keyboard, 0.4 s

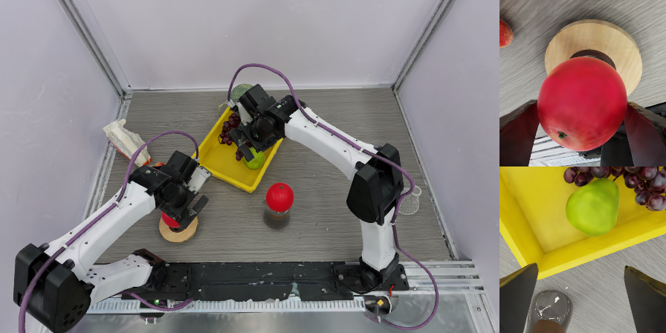R 6 699 466, -30 88 36, 76 -1 65, 83. L -234 751 284, -4 97 25, 81 18 -56, 74. Camera 853, -2 87 50, 100 3 0

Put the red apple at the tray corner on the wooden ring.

R> a5 f16 w9 k1 e1 l1 L> w1 x41
